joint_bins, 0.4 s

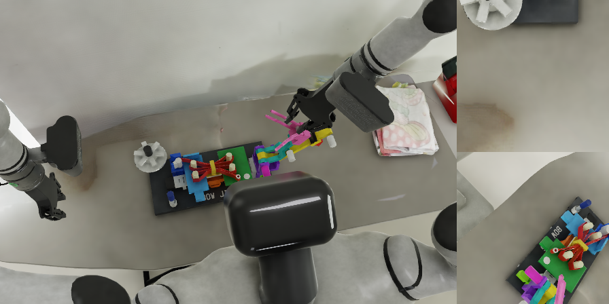R joints 60 39 -121 -101 124 71 -91, 313 -126 234, 11 43 -90, 65 65 39, 24. L joints -53 -29 146 97 67 70 -114, 278 363 132, 0 0 -100, -100 -2 0, 32. Camera -61 85 870, 47 -9 -88, -20 -98 0

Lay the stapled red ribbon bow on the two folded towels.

133 132 129 133 127 133 140 99 128 128 128 128 128 128 128 131
